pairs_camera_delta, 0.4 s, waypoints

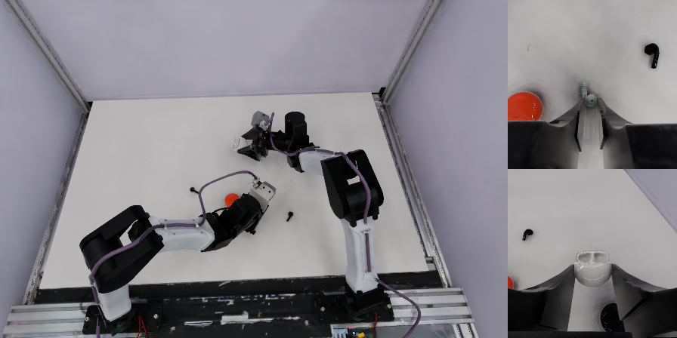R -37 -82 993, -96 -11 24, 20 -90 40, 49. L 7 139 957, 46 -22 86, 78 55 -28, 16. Camera 918, 0 -50 -86

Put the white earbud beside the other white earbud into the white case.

R: position x=-6 y=+10 z=+6 rotation rx=+0.3 ry=-0.1 rz=-0.2 grip=-42 | L: position x=-50 y=-40 z=-69 rotation rx=-7.3 ry=-0.9 rz=-23.2 grip=-16
